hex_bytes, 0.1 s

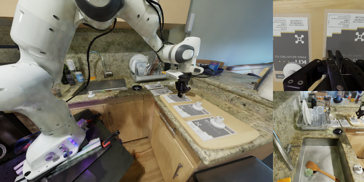R 303 300 501, 1 100 -4, -12 4 99, 9. Camera 534, -1 46 89, 100 2 0

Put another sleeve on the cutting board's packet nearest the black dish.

80380282A7F77FE803FEC
